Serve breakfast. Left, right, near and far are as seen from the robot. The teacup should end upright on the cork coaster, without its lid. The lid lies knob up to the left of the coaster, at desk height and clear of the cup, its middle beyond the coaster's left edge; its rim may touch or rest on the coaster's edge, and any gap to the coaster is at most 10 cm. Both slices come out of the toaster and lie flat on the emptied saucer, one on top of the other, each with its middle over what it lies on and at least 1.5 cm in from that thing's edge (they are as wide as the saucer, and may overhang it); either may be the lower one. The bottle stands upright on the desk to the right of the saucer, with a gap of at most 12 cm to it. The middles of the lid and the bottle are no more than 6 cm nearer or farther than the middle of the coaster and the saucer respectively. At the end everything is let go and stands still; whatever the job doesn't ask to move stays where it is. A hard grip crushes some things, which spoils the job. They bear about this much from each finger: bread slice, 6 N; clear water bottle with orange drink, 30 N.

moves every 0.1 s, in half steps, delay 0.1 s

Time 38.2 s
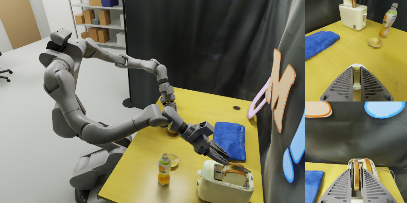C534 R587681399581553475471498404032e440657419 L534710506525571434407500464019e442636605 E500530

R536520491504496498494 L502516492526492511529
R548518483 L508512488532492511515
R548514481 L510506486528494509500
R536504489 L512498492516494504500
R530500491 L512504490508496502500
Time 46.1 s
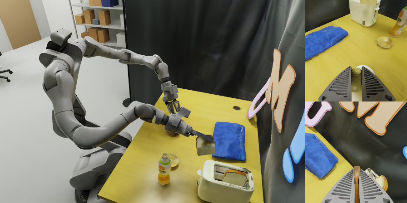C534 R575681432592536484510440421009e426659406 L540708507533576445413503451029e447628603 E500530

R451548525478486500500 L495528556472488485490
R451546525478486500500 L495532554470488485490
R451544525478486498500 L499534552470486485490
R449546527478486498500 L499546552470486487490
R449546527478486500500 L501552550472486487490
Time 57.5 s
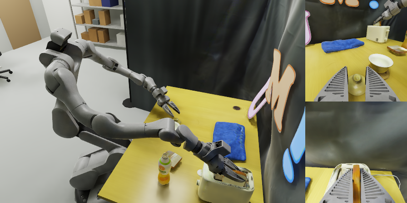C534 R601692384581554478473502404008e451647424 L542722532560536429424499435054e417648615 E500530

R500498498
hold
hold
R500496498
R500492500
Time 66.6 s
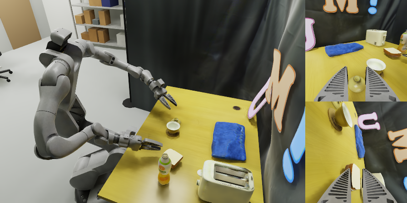C534 R512717453596526502526406478033e386659393 L535708540560536429424500435054e410639624 E500530

R492468494 L490488510
R496494494e490496498 L492502504
R498504494 L496504500
R498504498
hold
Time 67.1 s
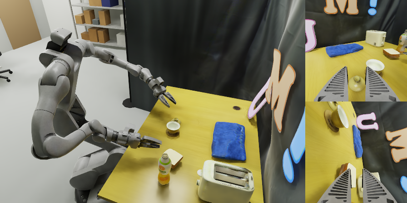C534 R511713453596527501526406478033e385657391 L534706541560536429424500435054e409636625 E500530

hold
hold
hold
hold
hold
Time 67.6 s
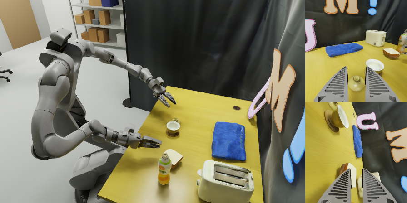C534 R511713453596527501526406478033e385657391 L534706541560536429424499435054e409636625 E500530

hold
hold
hold
hold
hold
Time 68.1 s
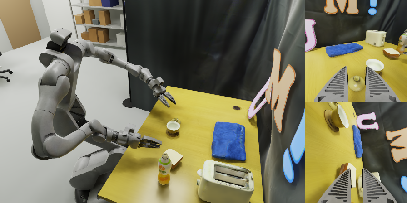C534 R511713452596527501526406478033e385657391 L534706541560536429424499435054e409636625 E500530

hold
hold
hold
hold
hold
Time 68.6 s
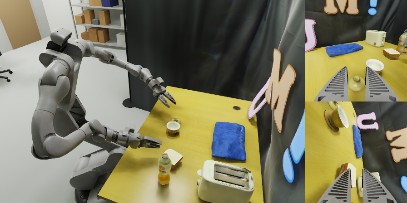C534 R511713452596527501526406478033e385657391 L534706541560536429424499435054e409636625 E500530

done
